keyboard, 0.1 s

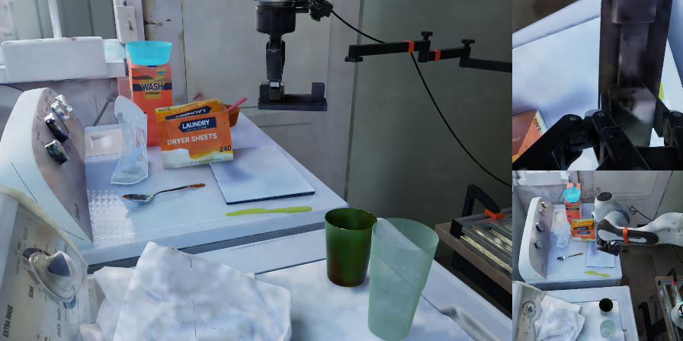R 39 221 922, 1 100 1, -9 1 -100, 36. Camera 445, 0 39 92, 100 0 0

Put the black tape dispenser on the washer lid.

> d4 s27 q1 x36
